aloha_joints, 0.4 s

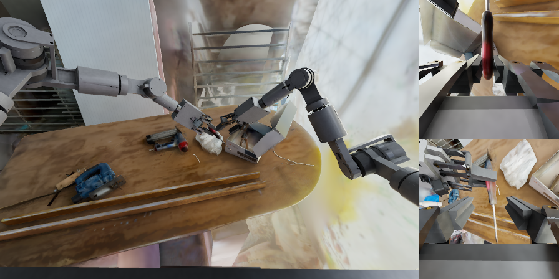R joints 152 -77 -100 -67 52 94 25, 680 -62 292, 21 58 -79, 26 -81 -52, 56. L joints -17 77 -146 64 25 26 118, 734 -6 239, 17 -67 -72, -40 62 -67, 17. Torso joints 76. Base. Camera 105 -1 826, 69 1 -72, 1 -100 0
[-0.294, 1.345, -2.552, 1.109, 0.444, 0.455, 2.052, 0.23, 2.653, -1.350, -1.739, -1.177, 0.910, 1.633, 0.436, 0.75, 0.076, 0.000, 0.000, 0.000]

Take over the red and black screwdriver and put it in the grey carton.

[-0.294, 1.345, -2.552, 1.109, 0.444, 0.455, 2.052, 0.00, 2.643, -1.406, -1.778, -1.027, 0.875, 1.496, 0.358, 0.79, 0.076, 0.000, 0.000, 0.000]
